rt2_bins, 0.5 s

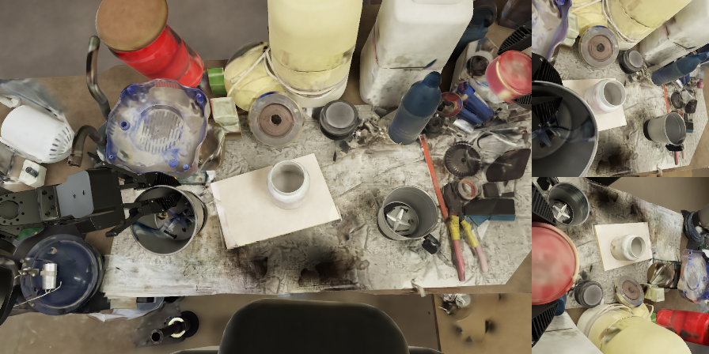R 446 -317 339, -4 68 -73, 100 7 1, 75. L 308 197 283, 29 -62 -73, -96 -15 -25, 11. Camera 145 6 868, 29 6 -95, -1 -100 -7

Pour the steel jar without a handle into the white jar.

0 128 128 128 128 128 128 165 149 84 139 141 87 94 255
